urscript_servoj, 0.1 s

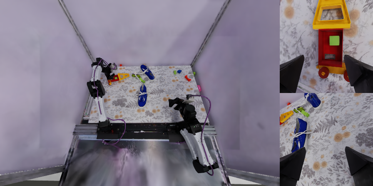R joints 15 8 25 -32 6 29, 197 -251 187, 95 15 -27, 2 -90 -44, 84. L joints 10 142 136 -64 34 78, 556 338 92, 38 -51 -77, -91 -33 -23, 84. Camera -174 6 953, 50 3 -87, 1 -100 -2
servoj([0.2689, 0.1386, 0.4281, -0.5666, 0.1080, 0.5063]) # right
rq_move(0) # right
servoj([0.1806, 2.4840, 2.3782, -1.1171, 0.5995, 1.3664]) # left
rq_move(0) # left

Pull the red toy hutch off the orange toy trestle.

servoj([0.1543, 2.5729, 2.4647, -1.1723, 0.6058, 1.3519]) # left
